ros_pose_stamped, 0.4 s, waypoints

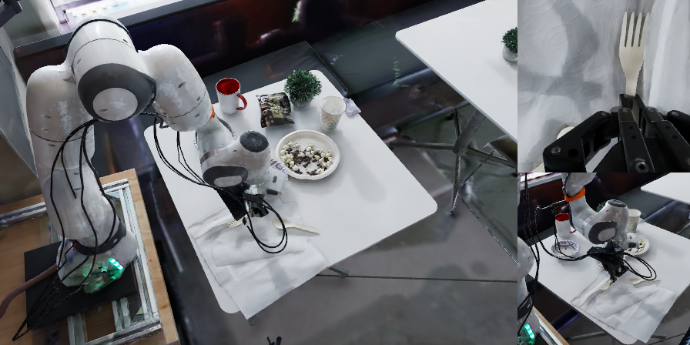R 423 -21 31, -1 0 -100, -19 98 0, 10. Camera 219 -604 1115, 21 54 -82, 93 -36 0
pose: {position: {x: 0.4230, y: -0.0209, z: 0.0307}, orientation: {x: 0.093, y: -0.996, z: -0.002, w: 0.004}}
gripper: {position: 0.0099}

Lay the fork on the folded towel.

pose: {position: {x: 0.4314, y: -0.0210, z: 0.0241}, orientation: {x: 0.087, y: -0.996, z: -0.001, w: 0.003}}
gripper: {position: 0.0003}
